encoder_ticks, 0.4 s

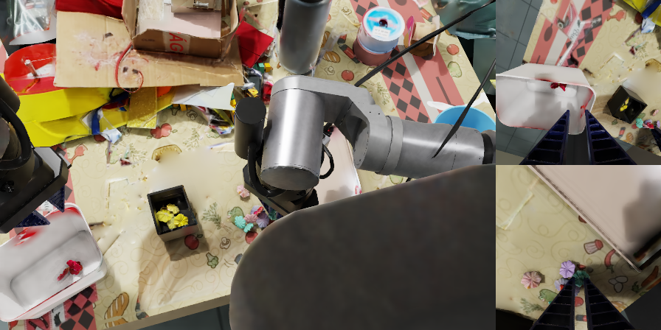R joints -53 -30 53 -98 -54 94 30, 312 -59 16, 0 0 -100, -79 -61 0, 14. L joints -66 73 -53 -106 89 89 11, 356 253 156, 0 0 -100, 50 -86 0, 23. Camera 101 46 836, 34 -10 -93, -27 -96 0
1443,1703,2656,930,1432,3117,2387,14,1302,2881,1440,846,3056,3061,2171,23

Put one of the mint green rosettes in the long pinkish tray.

1373,1661,2648,863,1344,3159,2445,0,1302,2881,1440,846,3056,3061,2171,22
